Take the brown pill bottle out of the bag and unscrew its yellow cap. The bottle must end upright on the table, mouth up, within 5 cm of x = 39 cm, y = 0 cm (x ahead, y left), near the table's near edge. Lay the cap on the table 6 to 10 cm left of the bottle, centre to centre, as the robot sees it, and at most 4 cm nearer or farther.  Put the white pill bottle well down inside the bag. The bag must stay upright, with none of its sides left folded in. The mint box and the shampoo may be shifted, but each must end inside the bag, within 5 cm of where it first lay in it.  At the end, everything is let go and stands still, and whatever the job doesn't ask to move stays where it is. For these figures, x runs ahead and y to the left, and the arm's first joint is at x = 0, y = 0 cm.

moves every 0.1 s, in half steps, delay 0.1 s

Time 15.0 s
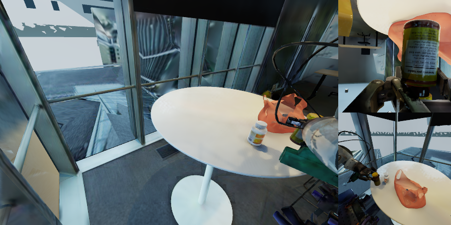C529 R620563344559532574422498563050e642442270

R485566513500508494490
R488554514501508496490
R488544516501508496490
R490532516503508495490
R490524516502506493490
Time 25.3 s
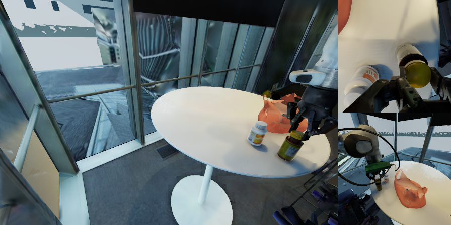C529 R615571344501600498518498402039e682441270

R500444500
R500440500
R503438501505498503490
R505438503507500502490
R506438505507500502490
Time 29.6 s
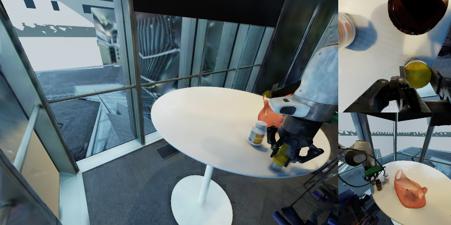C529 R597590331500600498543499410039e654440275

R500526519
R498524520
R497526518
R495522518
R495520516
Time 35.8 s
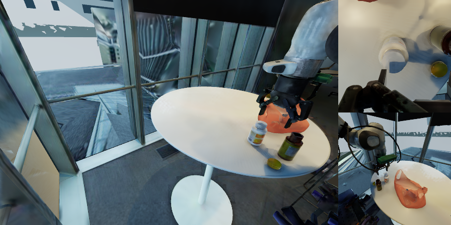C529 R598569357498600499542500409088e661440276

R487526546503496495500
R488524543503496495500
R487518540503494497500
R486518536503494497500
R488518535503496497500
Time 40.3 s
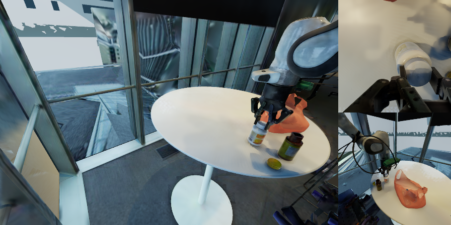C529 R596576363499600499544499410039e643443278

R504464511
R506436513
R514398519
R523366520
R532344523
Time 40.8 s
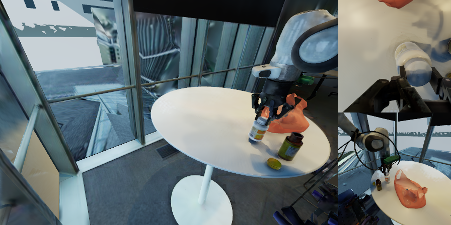C529 R597569366502600502546501411039e649442277

R542334527497504503490
R549332529497506503490
R553336530498506501490
R561358535497514499490
R567380542499520496490
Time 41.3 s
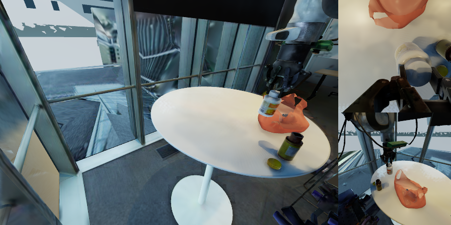C529 R605539373497600500543501410039e668440275

R576420550500530494490
R582452556500536492490
R575476552499534490490
R578488555497538490490
R577492560497540490490
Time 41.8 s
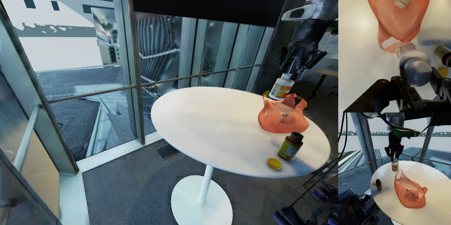C529 R617532382496600501529502404039e671440275

R570492558498540492490
R570500562498542492490
R570506564498542492490
R552506553498534492490
R538532543500526492490
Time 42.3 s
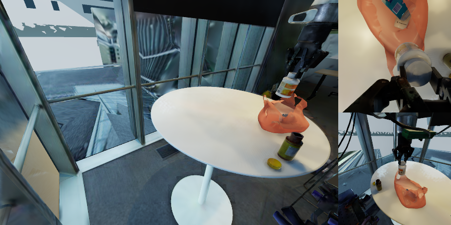C529 R630533390496600500507500400039e665440277

R521554535500518492490
R513550527500514492490
R511568522500508492490
R508580519502504493490
R507576515
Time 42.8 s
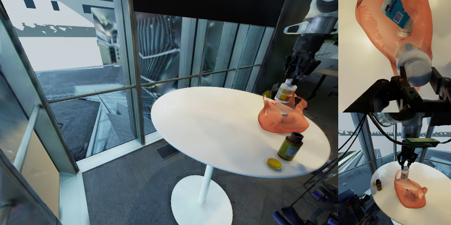C529 R632543394498600499499499400039e655442281

R504584513
R500586513
R494586514
R490584516
R488578516
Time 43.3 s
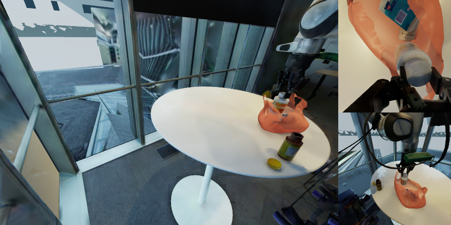C529 R631559394499600500498500400039e645444285

R490568516
R494546514
R496538514
R498530513
R497524511
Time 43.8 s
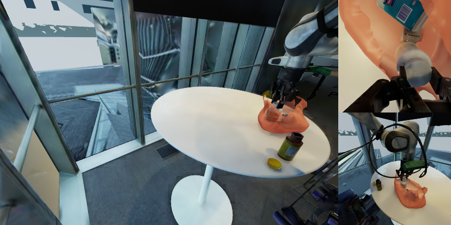C529 R630570395500600500498500400038e638448289

R499522511
R500522508
R502522508
R500520508
R500518506
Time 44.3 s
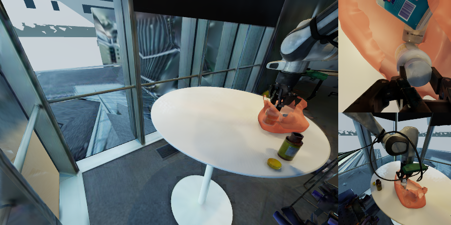C529 R630574395500600500498500400038e636450291

R500516506
R498510507
R498506507
R498500507
R498498507
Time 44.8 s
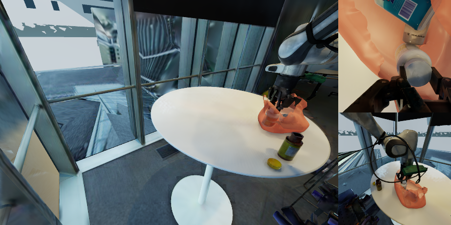C529 R630576395500600500498500400038e634450292

R498498507
R498498507
R498498507
R499500504
R499500504
hold
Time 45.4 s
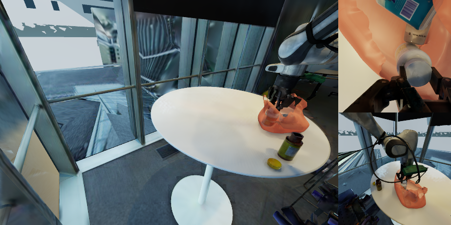C529 R630576396500600500499500400039e634450292

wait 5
R499498503500500500518
R500498500498500501518
R500498500498500501518
R499500498498500501510
R501500496
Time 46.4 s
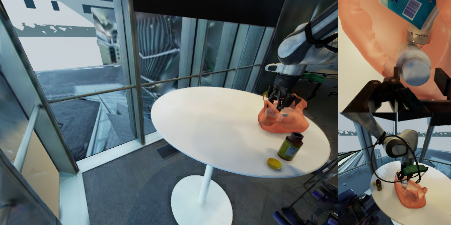C529 R630576397500600501499501400056e634451293

R500502494
R498502494
R498500494
R501500496
hold
hold
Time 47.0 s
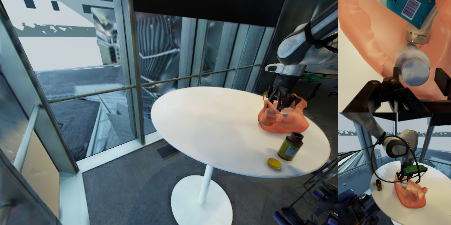C529 R630576396500600500499500400056e634451293

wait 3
R498490501
R500482500
R500454500
R501426497
R505386494
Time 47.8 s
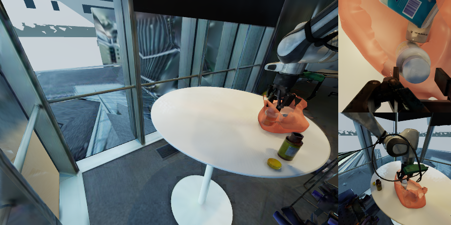C529 R629571398500600499500499400056e637449291

R503356491
R500344487
R499342484
R501374483
R503406484
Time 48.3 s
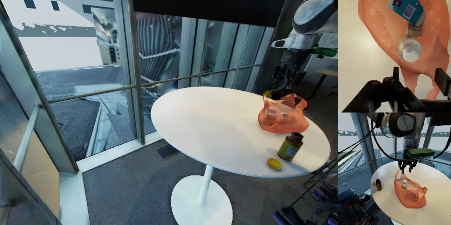C529 R629547398499600500500500400056e646444286

R504450486
R505480488501504496500
R505496488500504494500
R503502491500504494500
R503502491500504494500
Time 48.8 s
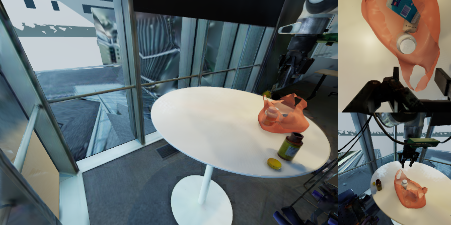C529 R629541397498600499500499400056e651443283

R506502492500504494500
R504502492
R503502495
R503502495
R503502495
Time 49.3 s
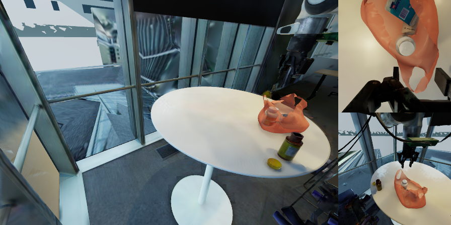C529 R629541397501600500498500400056e651442283

R501502496
hold
hold
hold
hold
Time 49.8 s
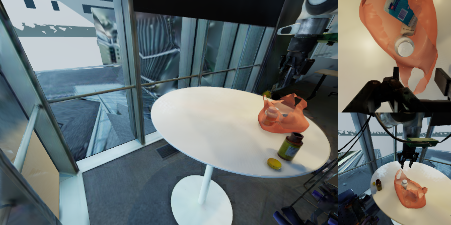C529 R630541396501600499498499400056e652442283

hold
hold
hold
hold
hold
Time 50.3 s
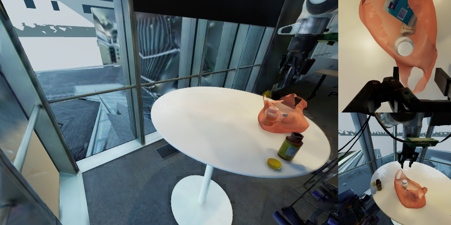C529 R629541396500600499498499400056e652442282

hold
hold
hold
hold
hold
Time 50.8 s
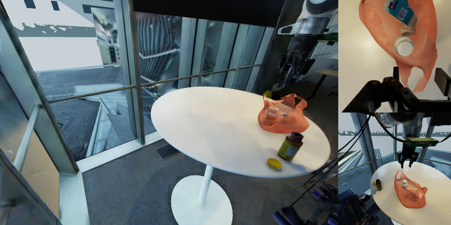C529 R630541396500600499498499400056e652442282

hold
hold
hold
hold
hold
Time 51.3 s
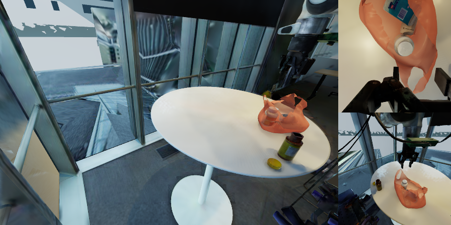C529 R629541396500600499498499400056e652442282

done
